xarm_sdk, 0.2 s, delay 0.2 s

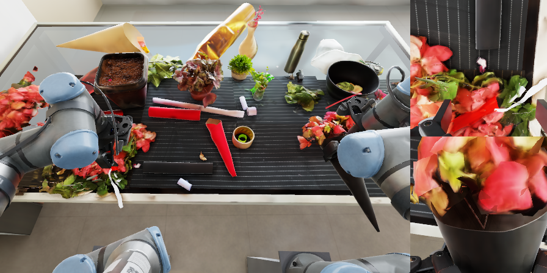R 339 -393 175, -1 0 -100, 18 -98 0, 70. L 354 315 143, 0 0 -100, -100 -1 0, 88. Camera 74 9 744, 50 2 -86, 3 -100 -1
right.set_servo_cartesian([339.5, -392.7, 175.4, 179.9, 0.4, 10.3])
right.set_gripper_position(681)
left.set_servo_cartesian([353.8, 315.2, 143.1, 179.7, -0.1, -89.2])
left.set_gripper_position(850)

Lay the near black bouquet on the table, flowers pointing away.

right.set_servo_cartesian([393.8, -352.5, 136.1, 179.9, -0.1, 9.5])
right.set_gripper_position(571)
left.set_servo_cartesian([353.8, 315.4, 142.9, 179.7, -0.1, -89.2])
left.set_gripper_position(849)
